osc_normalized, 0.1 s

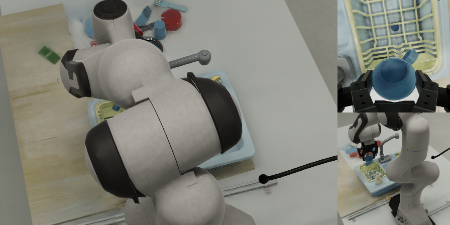R 423 47 160, -3 0 -100, 17 99 -1, 56. Camera -243 109 1294, 45 -12 -88, -26 -96 0

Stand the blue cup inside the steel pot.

[-0.077, -0.034, 0.019, 0.000, -0.001, 0.083, 0.64]
